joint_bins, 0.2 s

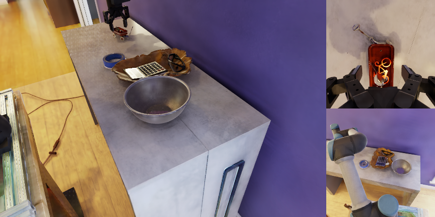R joints -145 -31 53 -112 -90 -245, 601 580 57, -1 -1 -100, -98 -18 1, 72. Camera 223 -538 440, 37 67 -64, 85 -52 -6

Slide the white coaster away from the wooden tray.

121 109 158 116 129 168 198
